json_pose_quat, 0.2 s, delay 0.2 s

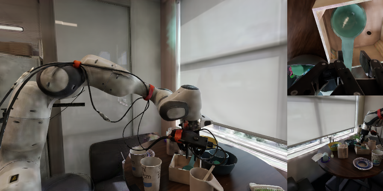R 648 -74 86, 23 17 -96, -49 87 4, 35. Camera 161 -556 423, 45 89 -7, 89 -45 -1
{"arm": {"position": [0.648, -0.074, 0.086], "rotation": [0.134, -0.249, 0.958, 0.056], "gripper": 0.035}}

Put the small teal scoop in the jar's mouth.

{"arm": {"position": [0.652, -0.076, 0.068], "rotation": [0.126, -0.248, 0.959, 0.059]}}
